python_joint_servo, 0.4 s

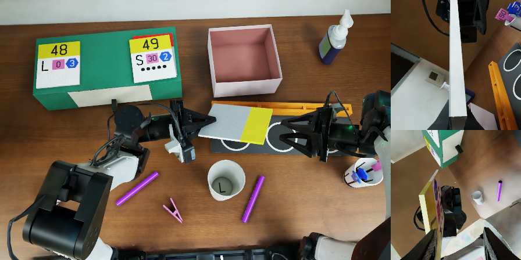R joints -20 83 62 -72 -68 24, 272 -182 224, 30 88 -37, -54 -16 -83, 37. L joints -20 100 38 70 66 56, 305 -19 218, 9 -99 6, -50 -9 -86, 5. Camera 26 38 897, 35 -2 -93, -4 -100 1
right.servo_j([-0.356, 1.452, 1.079, -1.264, -1.189, 0.423])
right.gripper.move(0.037)
left.servo_j([-0.345, 1.749, 0.658, 1.214, 1.145, 0.973])
left.gripper.move(0.005)

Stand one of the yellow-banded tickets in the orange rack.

right.servo_j([-0.355, 1.500, 1.115, -1.312, -1.267, 0.363])
right.gripper.move(0.036)
left.servo_j([-0.359, 1.789, 0.660, 1.223, 1.162, 0.959])
left.gripper.move(0.000)
